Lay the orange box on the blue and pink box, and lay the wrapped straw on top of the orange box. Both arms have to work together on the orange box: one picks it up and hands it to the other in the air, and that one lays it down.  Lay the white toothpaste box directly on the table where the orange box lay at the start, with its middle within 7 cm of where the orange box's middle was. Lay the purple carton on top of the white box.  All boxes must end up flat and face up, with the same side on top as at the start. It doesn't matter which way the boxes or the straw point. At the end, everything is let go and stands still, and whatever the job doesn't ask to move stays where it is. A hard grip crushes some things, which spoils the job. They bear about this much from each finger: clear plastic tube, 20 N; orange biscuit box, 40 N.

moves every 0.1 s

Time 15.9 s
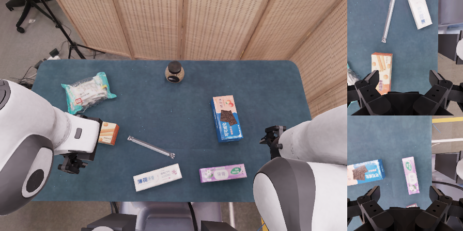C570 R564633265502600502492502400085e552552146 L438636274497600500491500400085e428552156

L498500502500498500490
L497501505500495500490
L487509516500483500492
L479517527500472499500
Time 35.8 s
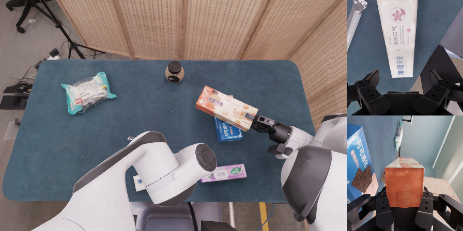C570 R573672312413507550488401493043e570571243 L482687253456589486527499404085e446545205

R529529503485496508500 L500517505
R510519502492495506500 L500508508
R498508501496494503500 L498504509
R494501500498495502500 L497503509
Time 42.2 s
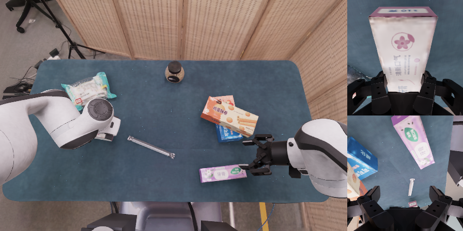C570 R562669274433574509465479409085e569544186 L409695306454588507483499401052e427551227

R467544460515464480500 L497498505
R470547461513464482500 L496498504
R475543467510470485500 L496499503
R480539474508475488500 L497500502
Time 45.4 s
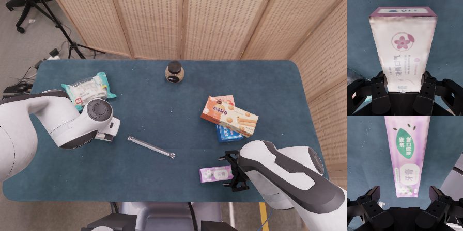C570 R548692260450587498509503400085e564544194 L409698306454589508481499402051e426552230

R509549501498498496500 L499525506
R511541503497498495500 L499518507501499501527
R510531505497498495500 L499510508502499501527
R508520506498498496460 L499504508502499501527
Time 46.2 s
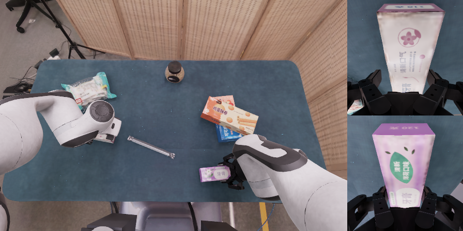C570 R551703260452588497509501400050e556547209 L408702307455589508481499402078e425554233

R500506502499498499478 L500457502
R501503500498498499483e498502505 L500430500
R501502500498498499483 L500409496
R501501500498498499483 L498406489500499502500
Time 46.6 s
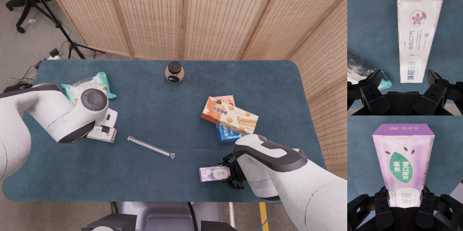C570 R550703260452588497510501400047e556547209 L408686312455589509483501402078e428550224

R502501500 L495412482
R503496500 L479438468498494501500
R504491500 L465462458497489500500
R504473500 L445484447497483499500
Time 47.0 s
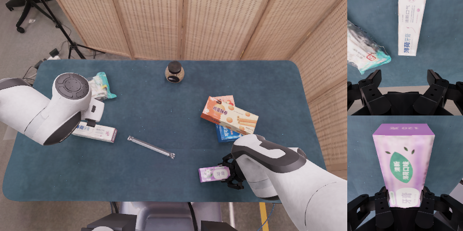C570 R550702260454588495511500401047e557547207 L401666308453588507489502401078e430544206

R503454501 L430497440497479498500
R492444505 L421501437497476498500
R481439508502504503490 L419501436497475498500
R457453514503505503490 L424500440498476499500
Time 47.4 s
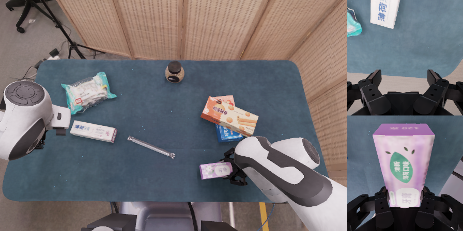C570 R549690264454589494511499401048e563544195 L375666292454589495514501401078e428544201

R439469520502505502490 L429498444498478500500
R421485524500505500490 L447498455498483501500
R411496530499505499490 L462498465497487501500
R407502533498506497490 L481497479497493501500
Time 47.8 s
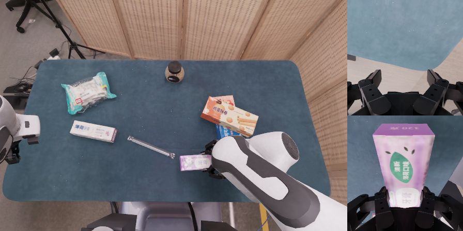C570 R525682270451587499506502400048e561544191 L358667279457589486532501405078e426544200

R407505537498506497490 L493497489497497501500
R408508538498506496490 L499497494498499502500
R409509539498507497490 L500497496
R408510537498507497490 L500497496
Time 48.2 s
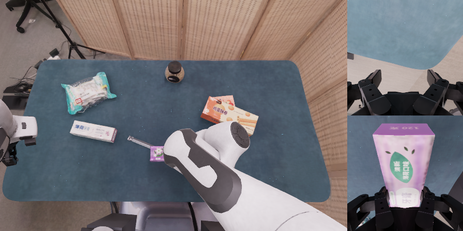C570 R500682277451587500502501400048e550545199 L357667278457589486533501406078e425544199

R407510536498507497490 L500497495
R406510534499507498490 L501497496
R404509532499508498490 L501497497
R402509530499508499490 L502498499
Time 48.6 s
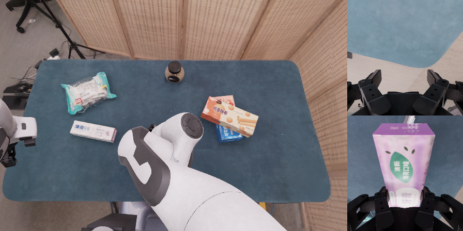C570 R472682284453588502497500400048e535549207 L356666277456588484533500406078e425544199

R401509528499508499490 L502498500
R400509526500508499490 L502500500
R400509524500508499490
R400509522500507498490e449539522
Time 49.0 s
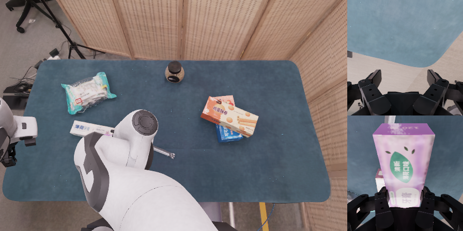C570 R439682288452588504490499401048e519558211 L356666277455588484534500406078e426543199

R400509520500507498490e449543520
R410509519501507499490
R420509518501507499490
R444509516501505499490
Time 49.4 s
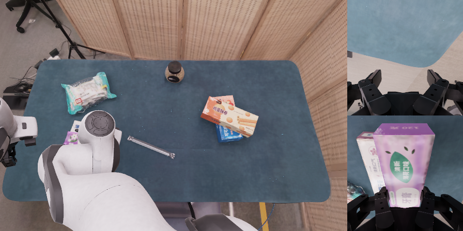C570 R413683289453588506485499401048e508567214 L356666277455588484534500406078e426543199

R464508516501504499490
R483506516501503499490
R494504516
R499502514
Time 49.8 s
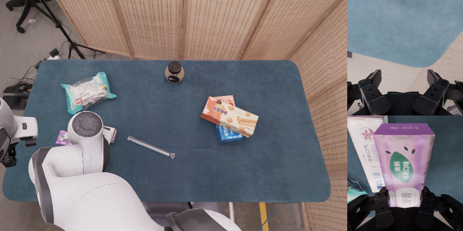C570 R406684290452588507483499401048e503571215 L357666277455588484534500406078e426543199

R500501512
R499501509
R499502508
R499502507
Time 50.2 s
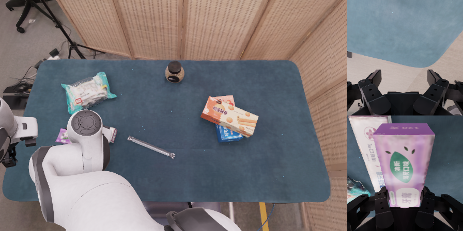C570 R406684292453588508483500402048e503571215 L357666277455588484534500406078e426543199

R500503505
R500502503
hold
hold
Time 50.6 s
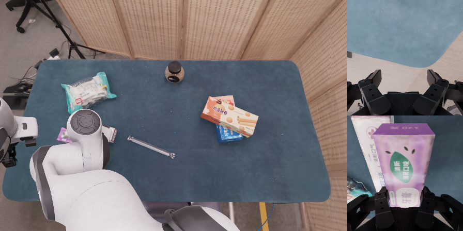C570 R406685293454588509482500402048e502573216 L357666277455588484534500406078e426543199

hold
hold
hold
hold
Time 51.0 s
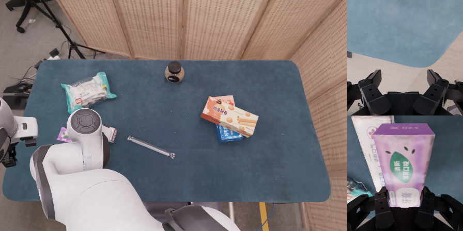C570 R406685293454588508482500402048e502573216 L357666277455588484534500406078e426543199

R500499498
R500499498
R500499498
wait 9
R502499505
R504499510
R507500526500502500490
R509500541
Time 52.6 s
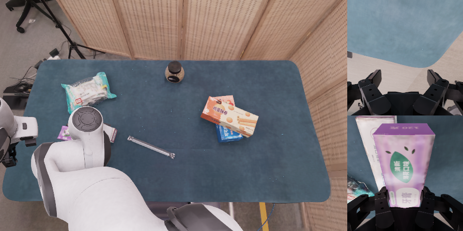C570 R407684296454588509481500402048e503573217 L357666277455588484534500406078e426543199

R508507542500502500490
R505516539
R501526526
R496531514
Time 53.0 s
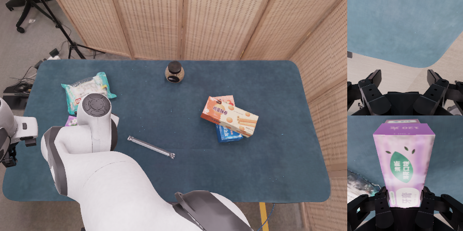C570 R411685305454588509479499402048e504575221 L357666277455588484534500406078e426543199

R492527506
R490519504
R491511505502500501530
R492505507502500501530
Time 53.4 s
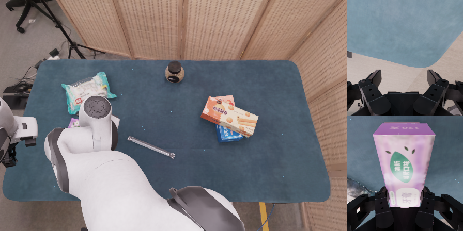C570 R411690305455589508479498402052e502578223 L357666277455588484534500406078e426543199

R493504507502501501530
R494505507502501501521
R496502506502501501512
R497498505
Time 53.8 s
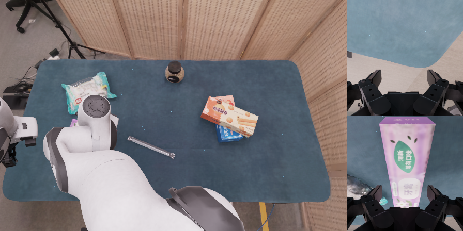C570 R410689306454589509479499402078e502578223 L357666277455588484534500406078e426543199

R497481504
R498463503
R504457500500501499500
R510456495499501497500
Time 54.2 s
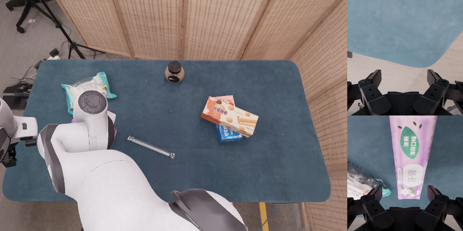C570 R408681308453588511479501402078e503576221 L357666277455588484534500406078e426543199

R531471487497502493464
R550488480495504489464
R576509472493505485467
R594522466492507481477
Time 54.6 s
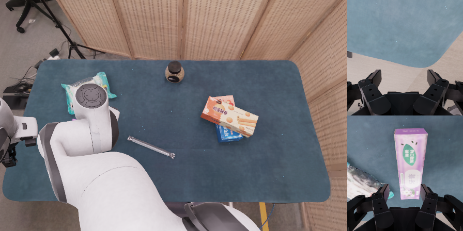C570 R419677306461592509477500403050e507569217 L357666277455588484534500406078e426543199

R605533461492508480487
R609538458492508479500e528470482
R606540457493508480500e526474485
R603540458494508481500
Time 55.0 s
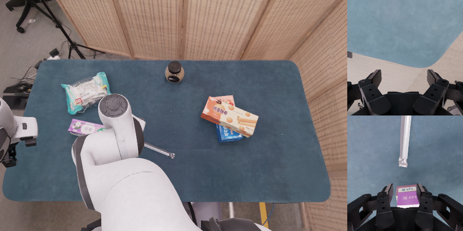C570 R449690298482598505470499405042e512563214 L357666277455588484534500406078e426543199

R585535465496507485500
R569531471497506488500
R543520479499504492500
R524512485500503495500
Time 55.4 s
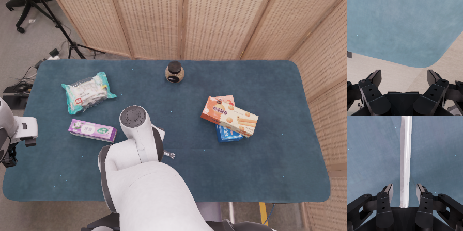C570 R468700292493600501465498406042e514562214 L357666277455588484534500406078e426543199

R511504490501502498500
R506500493
R505498495
R505498495
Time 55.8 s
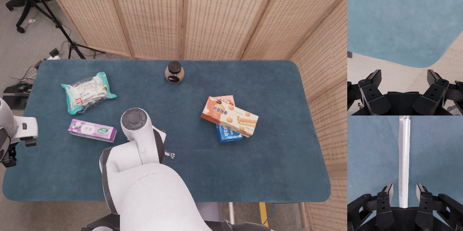C570 R469701291494600501464499407042e514562214 L357666277455588484534500406078e426543199

R505498495
R505498495
R504498496
R503497498
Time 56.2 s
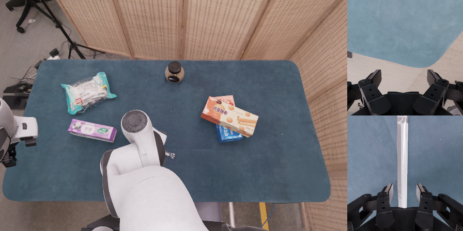C570 R470701290495600502463500407042e514561213 L357666277455588484534500406078e426543199

R502498499
hold
hold
hold
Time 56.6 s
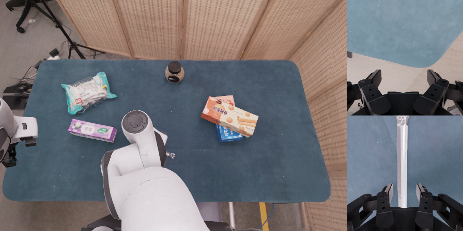C570 R470700289495600502463500407042e515561212 L357666277455588484534500406078e426543199

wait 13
R501503502500500499500
R503506503
R505507504499501498500
R505508505
R506508504499501498500
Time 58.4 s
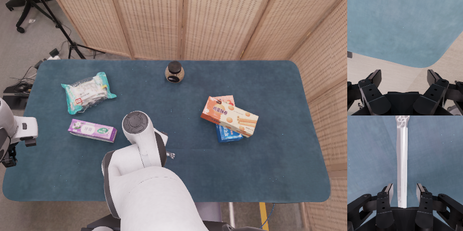C570 R472702289496600501463500407042e514561213 L357666277455588484534500406078e426543199

R505508504
R505508504499501498500
R504506504
R504507504500501498500
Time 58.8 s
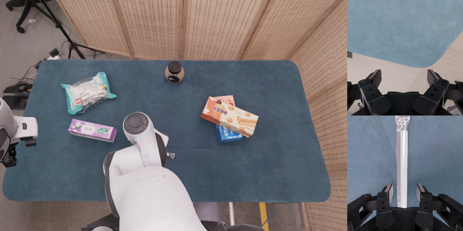C570 R473704288498600501463500407042e513562213 L357666277455588484534500406078e426543199

R505507504
R505508504499501498500
R504506504
R505507504
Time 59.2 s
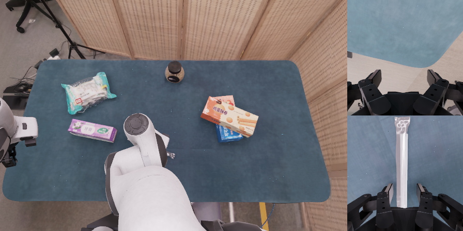C570 R474706288499600500463500407042e512563214 L357666277455588484534500406078e426543199

R505507504499501498500
R505508503
R505508503499501498500
R500500500500500500500
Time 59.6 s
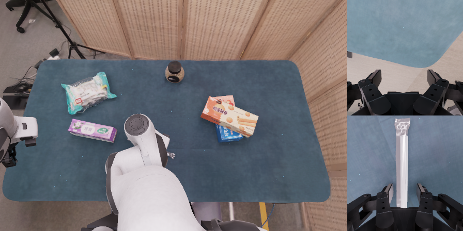C570 R475707288500600500463500407042e511564214 L357666277455588484534500406078e426543199

hold
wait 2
R500500500500500500476
R500500500500500500476
R500500499500500500479
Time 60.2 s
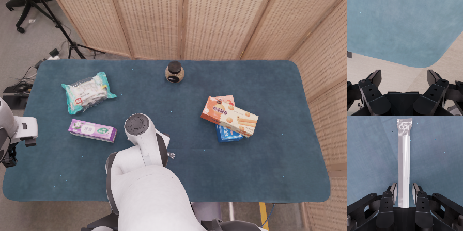C570 R475707289500600501463501407023e512563214 L357666277455588484534500406078e426543199

R500499496499500500489
R501497496
R501497496
R501497496
R501497496
R501497496
R501497496
R501497496
R501497496
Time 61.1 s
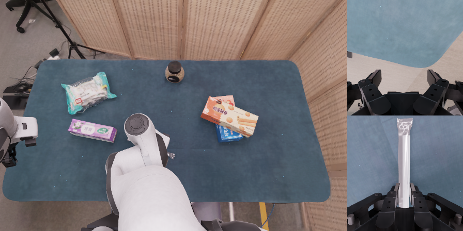C570 R475707288500600500463500407017e512563214 L357666277455588484534500406078e426543199

R501495497
R500492498
R500486500
R500480500
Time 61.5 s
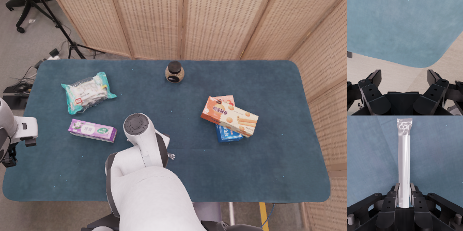C570 R475705287500600500463500407017e513562213 L357666277455588484534500406078e426543199

R501468501
R501458500
R501446500
R500437499
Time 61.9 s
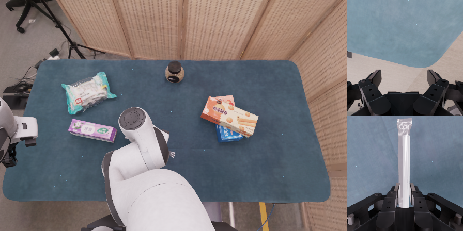C570 R475693288501600500464500407017e518557209 L357666277455588484534500406078e426543199

R500452498
R500471497
R501489497
R502501498
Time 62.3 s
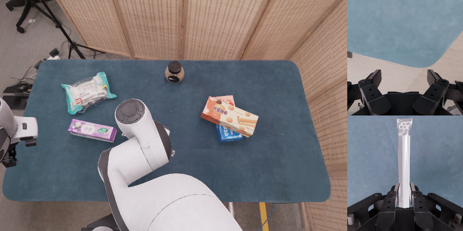C570 R475683287499600499463499407017e526552206 L357666277455588484534500406078e426543199

R501504500
R500503502
R499502504
R499501505
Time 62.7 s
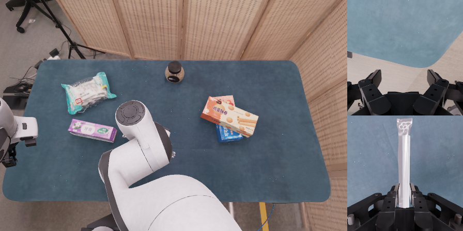C570 R475683286500600499463499407017e526552205 L357666277455588484534500406078e426543199

R499501505
R499501505
R498501504
R498501504
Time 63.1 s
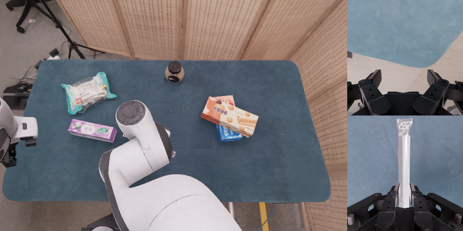C570 R476683287500600499463499407017e526552205 L357666277455588484534500406078e426543199

R498501503
R498500502
hold
hold
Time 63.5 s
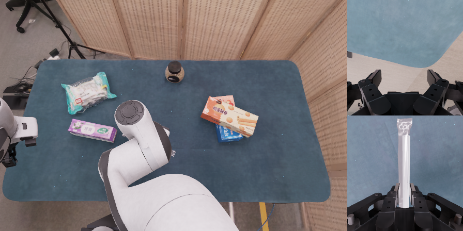C570 R475683288500600500463500407017e525553206 L357666277455588484534500406078e426543199

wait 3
R504495501
R507489502
R525473508
R542458513
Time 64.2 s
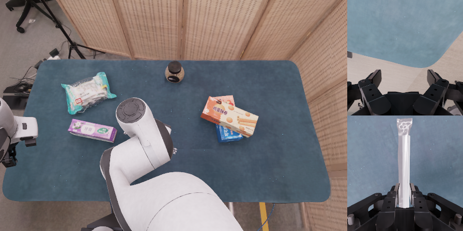C570 R478681291502600502464502407017e527552206 L357666277455588484534500406078e426543199

R564457518498502501500
R580460520498502502500
R591474521497502503500
R595486519497501503500
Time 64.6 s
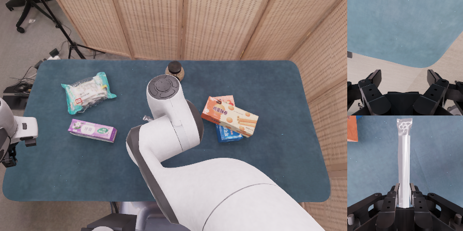C570 R501671302502600503460503408017e538548206 L357666277455588484534500406078e426543199

R595495518497500503500
R592499518497499502500
R589499520497499502500
R586499522498499502500
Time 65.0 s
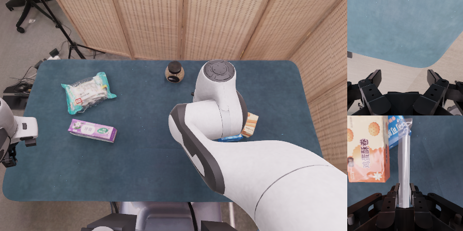C570 R531670310502600502459503409017e544548208 L357666277455588484534500406078e426543199

R582500524498500503500
R578501526497500503500
R562504523497500502500
R546507519497499501500e495511526
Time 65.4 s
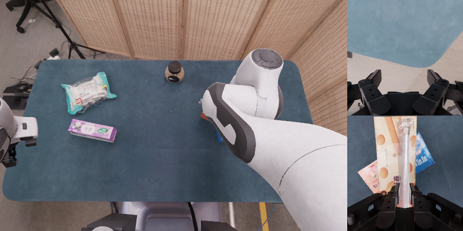C570 R556669317501600502457502410017e545549213 L357666277455588484534500406078e426543199

R524516512498499501500e493511523
R507523506497498502500
R497527502498498503500
R494528502499498503500
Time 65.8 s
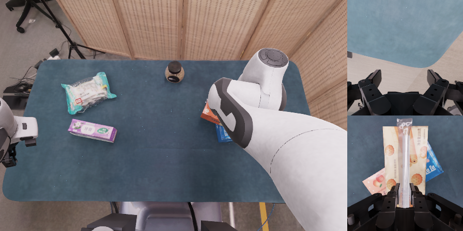C570 R561673319502600500457501410017e544552217 L357666277455588484534500406078e426543199

R495522502
R497516502
R498508502500500503519
R498503502500500503519
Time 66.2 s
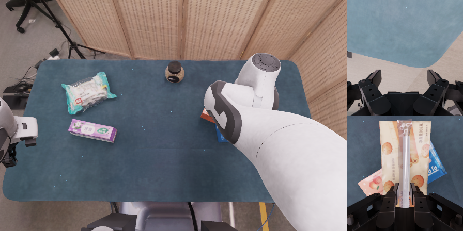C570 R560679319503600500458501409025e541554220 L357666277455588484534500406078e426543199

R498502502500500503516
R497502502500500503506
R497502501500500503500
R498501500500499503500
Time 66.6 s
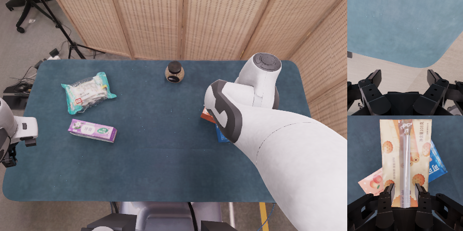C570 R560679320502600500458501409036e541554221 L357666277455588484534500406078e426543199

R499488500
R499476500
R498454499
R499436496
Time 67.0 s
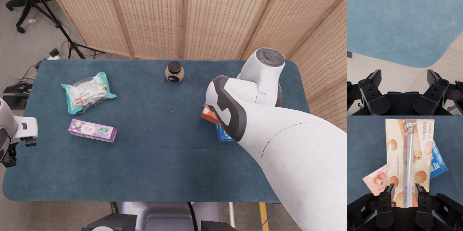C570 R560674322501600500459501409036e543553219 L357666277455588484534500406078e426543199

R500434493
R499441490
R498462488
R498481487
